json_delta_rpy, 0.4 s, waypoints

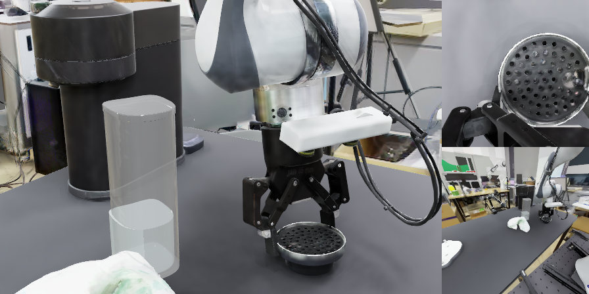R 410 -239 17, -20 7 -98, 43 90 -3, 80. Camera 111 330 381, 57 -75 -34, -80 -60 0

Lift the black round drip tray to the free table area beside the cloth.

{"arm": {"position": {"x": 1.6, "y": 5.3, "z": 0.7}, "rotation": {"roll": 0.3, "pitch": -1.8, "yaw": -0.1}, "grip": 0.48}}
